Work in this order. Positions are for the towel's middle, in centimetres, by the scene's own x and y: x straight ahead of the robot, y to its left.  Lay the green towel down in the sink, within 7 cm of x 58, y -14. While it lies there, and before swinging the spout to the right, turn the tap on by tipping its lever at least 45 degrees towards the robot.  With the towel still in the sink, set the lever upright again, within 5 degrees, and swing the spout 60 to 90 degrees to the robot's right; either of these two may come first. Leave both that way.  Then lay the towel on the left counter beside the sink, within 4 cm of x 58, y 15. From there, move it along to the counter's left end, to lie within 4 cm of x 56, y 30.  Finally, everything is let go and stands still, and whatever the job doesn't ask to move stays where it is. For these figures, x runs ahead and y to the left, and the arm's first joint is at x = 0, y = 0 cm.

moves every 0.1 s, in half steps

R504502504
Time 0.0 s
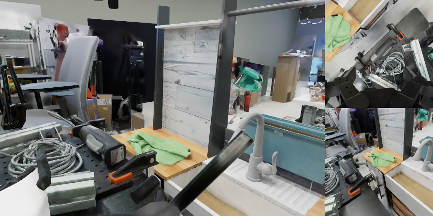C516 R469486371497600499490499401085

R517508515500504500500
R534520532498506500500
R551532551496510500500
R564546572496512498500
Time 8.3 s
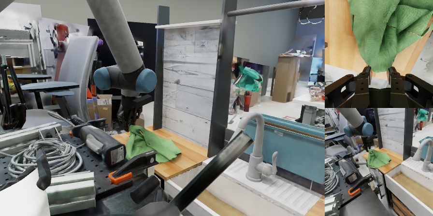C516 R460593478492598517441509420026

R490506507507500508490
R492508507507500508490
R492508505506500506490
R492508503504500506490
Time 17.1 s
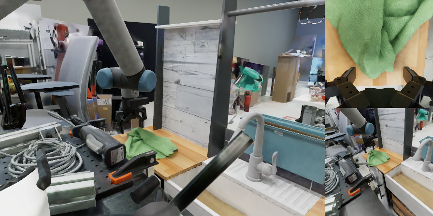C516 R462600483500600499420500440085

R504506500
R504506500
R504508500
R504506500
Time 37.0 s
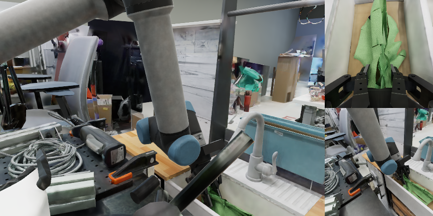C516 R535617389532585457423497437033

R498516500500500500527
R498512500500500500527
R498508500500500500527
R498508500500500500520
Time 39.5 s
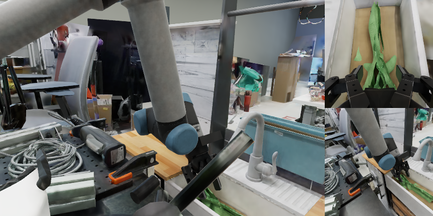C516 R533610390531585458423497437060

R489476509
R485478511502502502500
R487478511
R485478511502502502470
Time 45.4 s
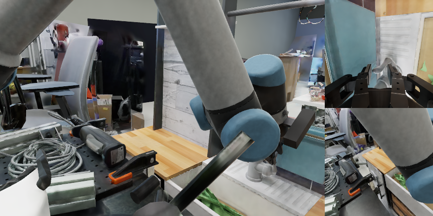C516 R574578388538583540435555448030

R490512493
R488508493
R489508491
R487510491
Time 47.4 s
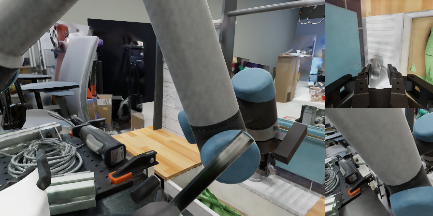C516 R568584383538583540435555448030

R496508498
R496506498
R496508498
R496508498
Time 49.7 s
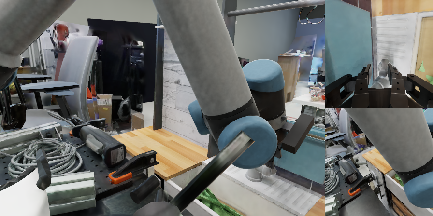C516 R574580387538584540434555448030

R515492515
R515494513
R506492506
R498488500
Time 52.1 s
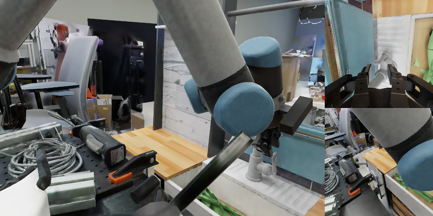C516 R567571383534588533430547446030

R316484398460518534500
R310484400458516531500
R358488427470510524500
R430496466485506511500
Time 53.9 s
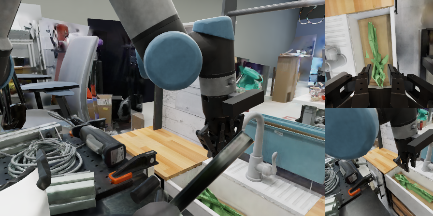C516 R534569370516598508418518446030

R489500519498498506506
R489500523498498506506
R486500529498498508506
R493500522
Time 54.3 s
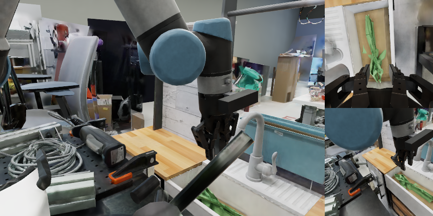C516 R531570374512599507418513445036

R493500522498500506500
R493500524498500508500
R490502531495500510500
R493502522498500506500
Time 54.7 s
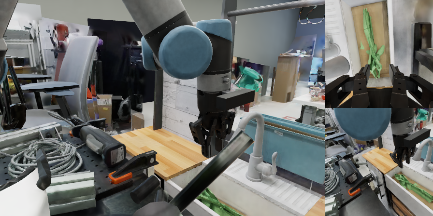C516 R529570379506600505417508444036

R496502524498500504517
R498500526498502504517
R500500526498502504516
R502502524498502504518
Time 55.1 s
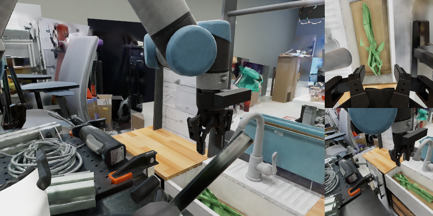C516 R529571383504600503417505445053

R506502524498500504514
R507502522498500504514
R513500521496500504519
R517500521496500506518
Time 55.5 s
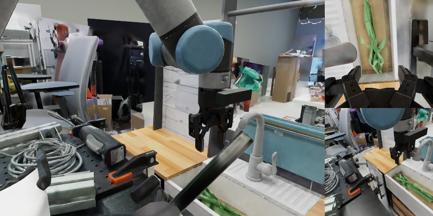C516 R530571387501600501416502445073

R521500513496496504518
R518500499498492502507
R517500487500492500500
R517500483500494500500
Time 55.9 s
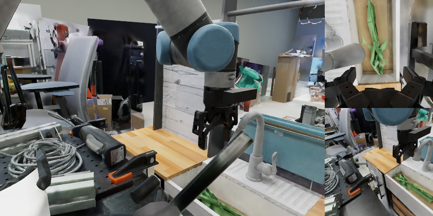C516 R533571387500600500419500442085

R517500481500494500500
R515500483500494500500
R517500479500490500500
R518500475500486500500
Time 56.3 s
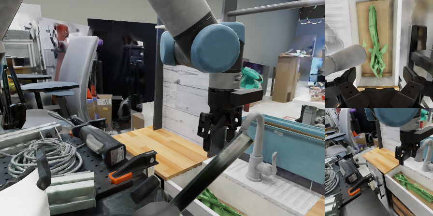C516 R535571384500600500422500438085

R520500471500482500500
R520500471502480500500
R522500471502480500500
R522498473500480500500
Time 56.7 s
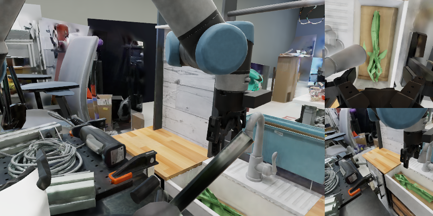C516 R538571379500600500430500428085

R524498473500480500500
R526498474500478500500
R526500474500478500500
R526500476500478500500
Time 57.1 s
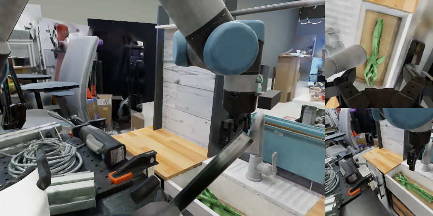C516 R542571375500600500441500419085

R526500476500480500500
R528500476500480500500
R529500478500480500500
R529500480500478500500
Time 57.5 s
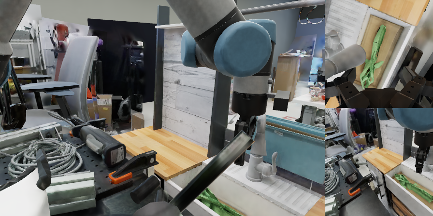C516 R547571371500600500453499412085

R531500480500478500500
R529500480500478500500
R531500482502480500500
R531500482502480500500
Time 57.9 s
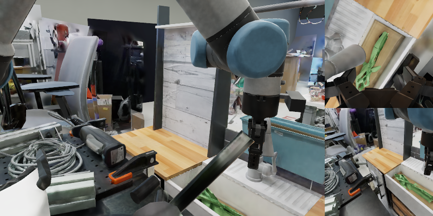C516 R552571368500600500465500406085

R533500484500480500500
R533500484500480500500
R533500486500480500500
R533500488500480500500
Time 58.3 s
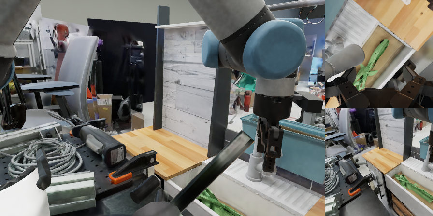C516 R557571366500600500478500403085

R533500490500480500500
R533500490500480500500
R533500490500480500500
R533500492500482500500
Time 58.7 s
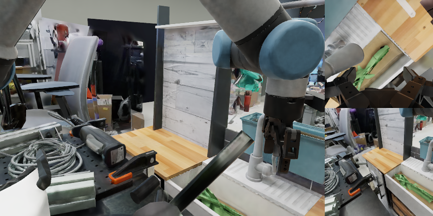C516 R563571365500600500491500400085

R524500494500488500500
R504498492500508496495
R489496491501524492495
R489496491501524492495
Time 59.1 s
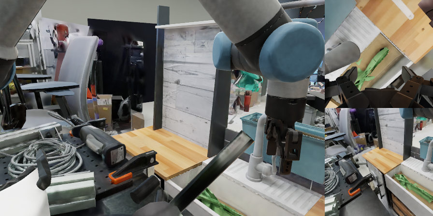C516 R563571364502600500486500401080

R490494493501522492495
R490492493501522492495
R488492493501524492495
R491492491501522492495
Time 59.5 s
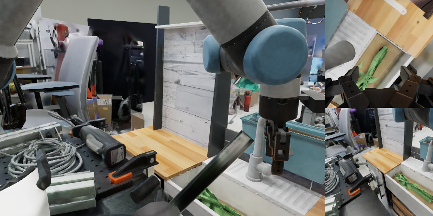C516 R561571364506600499472501404075

R491492491501520492495
R490490493501520492495
R492490494500516494500
R494492494500516496495
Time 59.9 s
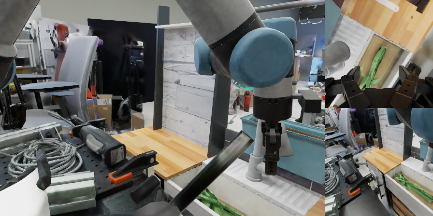C516 R559571363510600499461502408070

R494492496500514496495
R496492496500514494495
R496492496500512494500
R496492496500510496500
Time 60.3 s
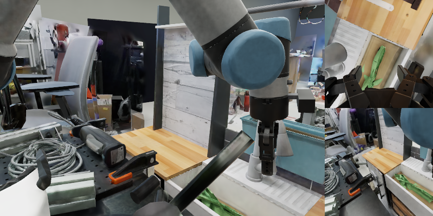C516 R558571362512599498454504411065

R496492498500510496500
R496492498500508496500
R498492498500508496495
R498492498500506496495
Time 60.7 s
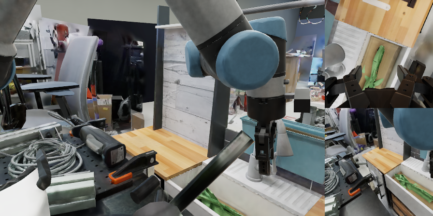C516 R557570362513599497450504414062

R498492498500508496500
R496494498500508496500
R496492498500508496500
R496492498500508496500
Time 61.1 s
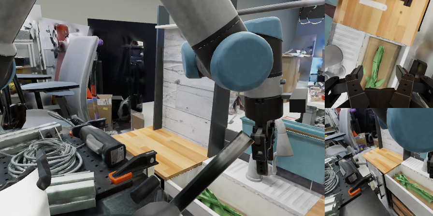C516 R556570362515599497445505416060

R496492498500508496500
R496494500500508498500
R498492500500508498500
R500492500
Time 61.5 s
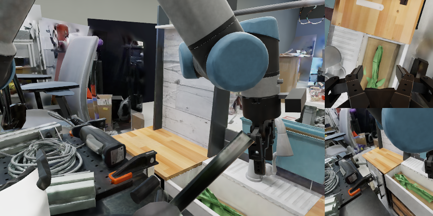C516 R555570361516599496441506419060

R502492500
R500494500
R502494500
R502496500
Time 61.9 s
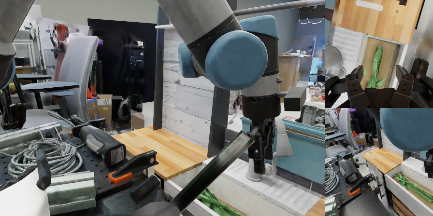C516 R555570361516599496441506420060

hold
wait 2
R498510508496502500500
R488542531490508499500
R472584560480514497500
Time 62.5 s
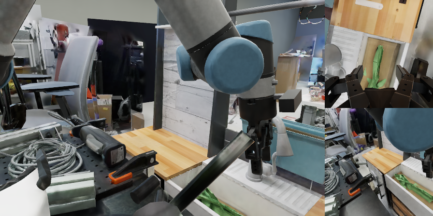C516 R554571363516598493440505420060

R457620585474520494500
R440638598469522488500
R430638598469522484500
R424626587471518480500
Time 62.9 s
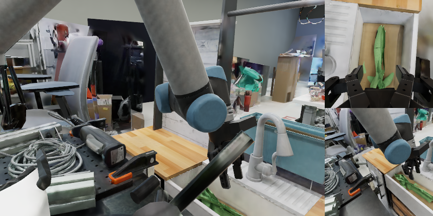C516 R543596382522593471429495430060

R432600568477514481500
R451566543485508485500
R477532517494504494500
R494512504
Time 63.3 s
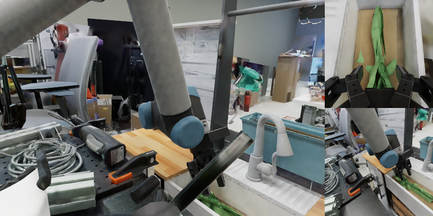C516 R536607389528588462425495434060

R498506500
R498506500
R498506498
R498506498
R498504498
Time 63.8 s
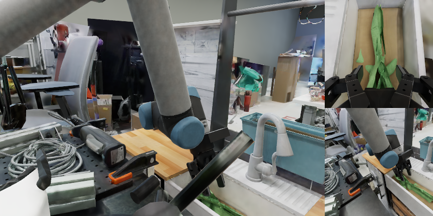C516 R535607389528588462425495434060

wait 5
R500512500
R500524498
R502532498
R502532498
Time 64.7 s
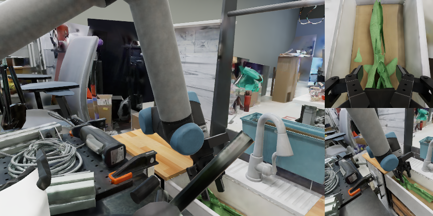C516 R535611389527588462425495434060

R502520500
R502518500
R504518500
R504518500
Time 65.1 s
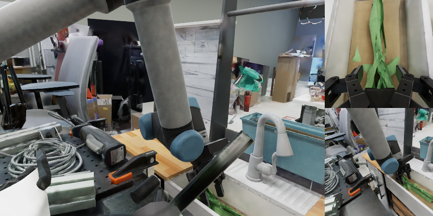C516 R535615388527588462425495434060

R504518500
R504516500
R504518498
R502512500
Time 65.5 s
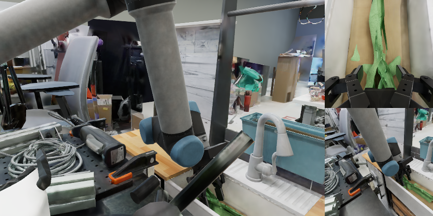C516 R536618388527588462425495434060

R502512500
R502512500
R504512500
R504512500
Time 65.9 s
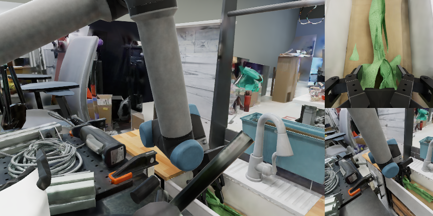C516 R536621388527588462425495434060

R504510502
R502506500
R502502502500500500460
R502500502500500500460
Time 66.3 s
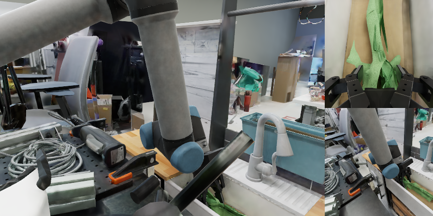C516 R536622388527588462425495435051

R502500502500500500460
R500500500500500500460
R500500500500500500462
R500500500500500500462
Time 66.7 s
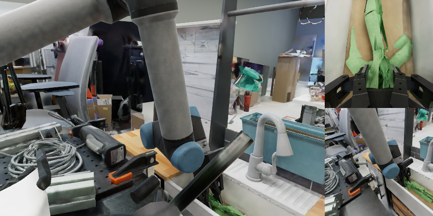C516 R536622388527588462425495435038

R500500500500500500462
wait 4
R500498500
R500496500
R500494500
R500492500
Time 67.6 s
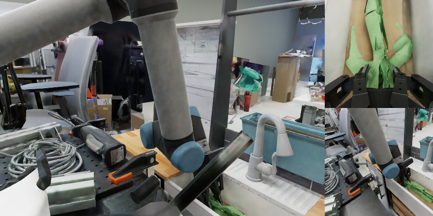C516 R536622388527588462425495435037

R500490500
R500488500
R500482502
R502474502
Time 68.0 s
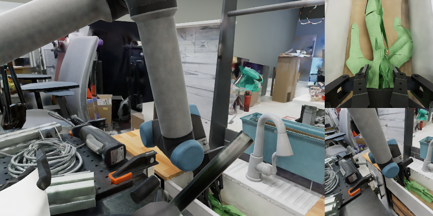C516 R536620388527588462425495435037

R502478502
R504486502
R502492502
R502492502
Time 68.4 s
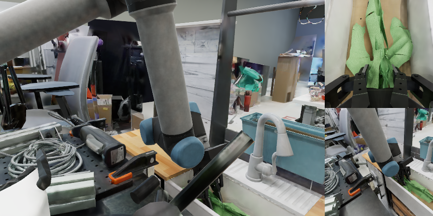C516 R536619388527588462425495435037

R502492502
R504492502
R502494500
R502498500
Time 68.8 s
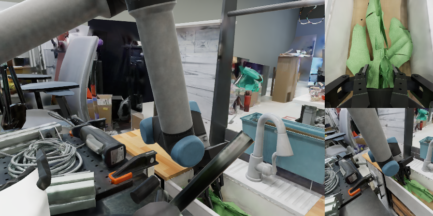C516 R536618388527588462425495435037

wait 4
R504478502
R508422504
R510356505
R504316502
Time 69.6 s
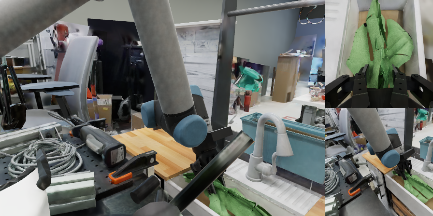C516 R537606389527588462425495435037

R494322498
R490374495
R492440498
R496488500
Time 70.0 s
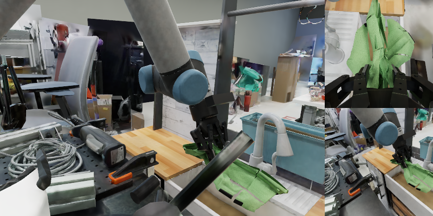C516 R536581388527588462425495435037

R498502500
hold
hold
hold
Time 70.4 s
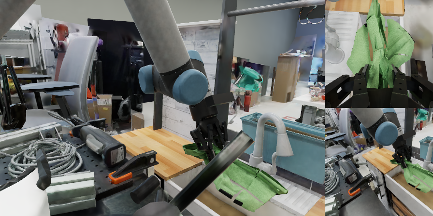C516 R536581388527588462425495435037

hold
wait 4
R493502518
R474504566502502500490
R444504631504504498490
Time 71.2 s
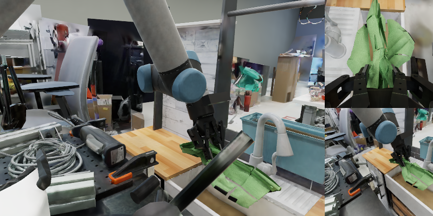C516 R533581395527589462424496435036

R408504683506504498490
R377502709504506498490
R355500707504506498490
R350498685502506496490
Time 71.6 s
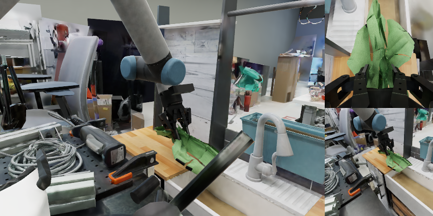C516 R510582431527589464422498438036

R367496644502504496490
R410496591
R459498542
R491500511
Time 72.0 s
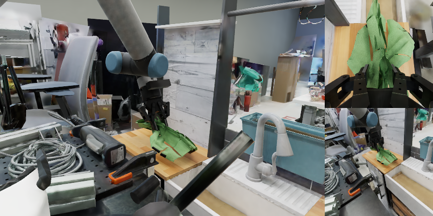C516 R495581447527589464421499439036

hold
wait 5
R502510500
R502518500
R502522500
